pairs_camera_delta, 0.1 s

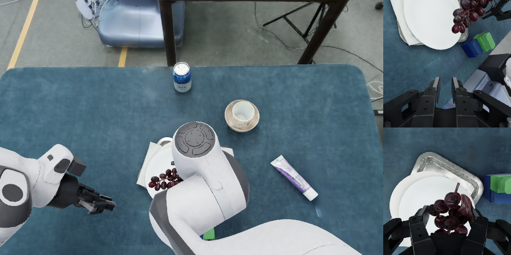R 10 144 745, 1 38 92, 0 92 -38, 57. L -217 191 668, 55 43 72, 67 29 -69, 18. Camera 882, -1 -38 -92

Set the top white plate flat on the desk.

R: position x=-1 y=-2 z=+1 rotation rx=+0.0 ry=-0.6 rz=-0.8 grip=-40 | L: position x=+15 y=+10 z=+27 rotation rx=-4.9 ry=+1.3 rz=-14.0 grip=+1
